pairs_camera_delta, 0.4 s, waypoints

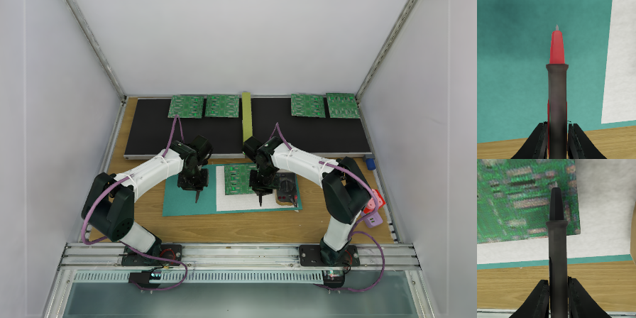R 81 123 939, -9 63 77, 99 12 2, 12. L -148 105 946, 8 49 87, 100 -4 -7, 12. Camera 950, 0 -51 -86

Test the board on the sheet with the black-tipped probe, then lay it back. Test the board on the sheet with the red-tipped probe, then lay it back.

R: position x=-24 y=-30 z=-1 rotation rx=+5.3 ry=-3.8 rz=+2.3 grip=-12 | L: position x=+16 y=-30 z=-3 rotation rx=+6.4 ry=+5.0 rz=-0.3 grip=-12
